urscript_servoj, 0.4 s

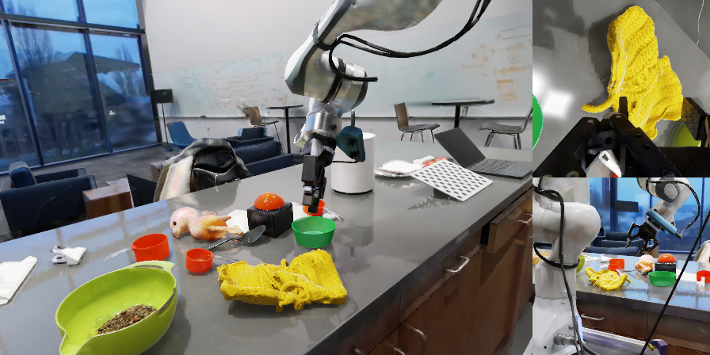R joints 9 11 -27 -116 32 96 -58, 475 -18 153, -26 55 -79, -36 70 61, 55. Camera 25 483 404, 74 -62 -26, -65 -75 -6
servoj([0.1586, 0.1909, -0.4705, -2.0314, 0.5625, 1.6793, -1.0083])
rq_move(96)

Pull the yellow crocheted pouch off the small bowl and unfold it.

servoj([0.2148, 0.0890, -0.4611, -1.9948, 0.4835, 1.6721, -0.8414])
rq_move(97)
